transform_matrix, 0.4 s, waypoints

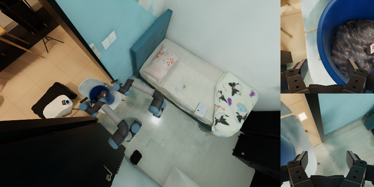R 603 70 795, 39 -10 -92, -24 -97 0, 62. L 637 480 797, 35 0 -94, 0 -100 0, 62. Camera 113 84 1964, 17 -15 -97, -65 -76 1
right matrix: 0.890 -0.239 0.389 0.603 -0.218 -0.971 -0.100 0.070 0.402 0.004 -0.916 0.795; gripper: 0.062
left matrix: 0.937 -0.003 0.349 0.637 -0.003 -1.000 0.001 0.480 0.349 -0.002 -0.937 0.797; gripper: 0.062

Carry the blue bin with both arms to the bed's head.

right matrix: 0.926 0.000 0.377 0.656 0.001 -1.000 -0.001 0.208 0.377 0.001 -0.926 0.801
left matrix: 0.928 0.024 0.372 0.657 0.021 -1.000 0.013 0.490 0.372 -0.004 -0.928 0.796
